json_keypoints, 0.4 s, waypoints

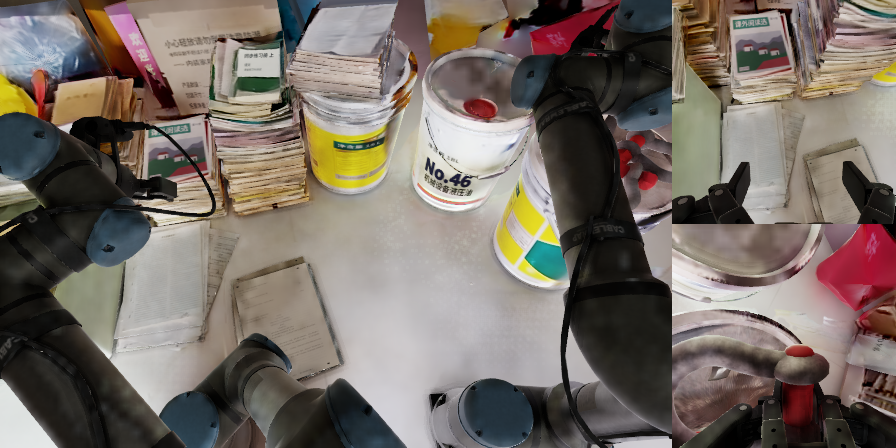R 542 -581 465, 36 -43 -83, 54 -63 56, 29. L 372 352 421, 46 0 -89, 3 -100 2, 87. Camera -86 9 1005, 55 -2 -84, -4 -100 -1
{"right": {"points": [499.5, -528.8, 564.4, 529.1, -565.2, 451.3, 555.2, -595.9, 478.5]}, "left": {"points": [317.2, 352.0, 528.1, 373.5, 298.1, 422.3, 370.1, 405.3, 420.2]}}

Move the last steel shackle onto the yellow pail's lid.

{"right": {"points": [499.1, -529.5, 541.6, 536.5, -575.0, 436.6, 547.2, -587.7, 447.8]}}
